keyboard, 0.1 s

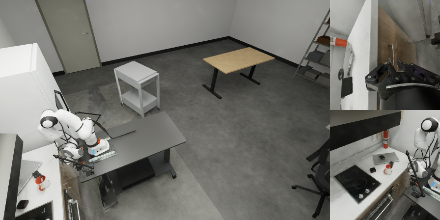R -1088 1661 1061, -76 65 9, 63 70 33, 24. Camera 1584, 0 65 76, 100 0 0

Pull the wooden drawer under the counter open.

> a5 f5 w1 x1
